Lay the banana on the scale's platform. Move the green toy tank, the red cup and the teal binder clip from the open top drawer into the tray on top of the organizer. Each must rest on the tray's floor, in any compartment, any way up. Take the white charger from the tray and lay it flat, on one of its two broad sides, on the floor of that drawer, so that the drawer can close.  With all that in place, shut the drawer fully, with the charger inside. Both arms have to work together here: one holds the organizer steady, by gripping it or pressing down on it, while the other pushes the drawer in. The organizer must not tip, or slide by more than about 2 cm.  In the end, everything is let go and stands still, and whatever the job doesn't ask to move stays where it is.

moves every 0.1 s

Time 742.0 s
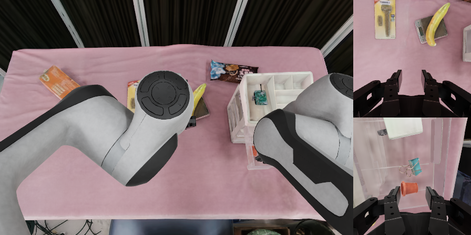C568 R562670291485598490496489401043e562544196 L495648303499598521600500503034e435544197

R498521505502499498500
R498513505503500498500
R499509505503500499500
R498507505503500499500
R498507504
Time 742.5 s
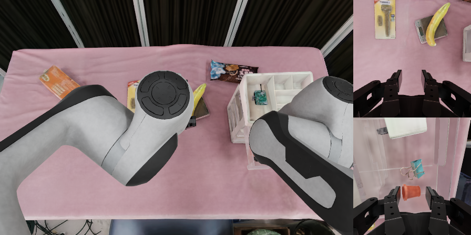C568 R562672291486599491496490401043e561544198 L495649303499598521600500503034e435544197

R498507502502500499460
R499507500501500499460
R500505499500500500460
R501502500500500500469
R501490498499500500470
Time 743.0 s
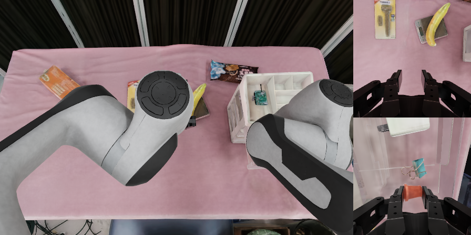C568 R561673292486599493496492400030e562544198 L495649303499598521600500503034e435544197

R501479497499500500470
R502465498498499500470
R503453499
R507444504498490499490
R511440508499481499490
